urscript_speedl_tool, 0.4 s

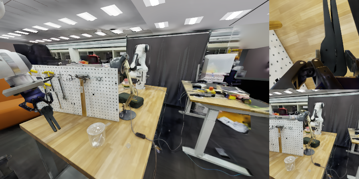R -533 297 465, 34 94 6, -67 28 -69, 47. Camera 451, 1 30 95, 100 -2 0

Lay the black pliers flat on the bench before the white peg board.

speedl(in_tool([-0.024, 0.034, 0.089, -0.01, 0.39, -0.58]), a=5)
rq_move(236)
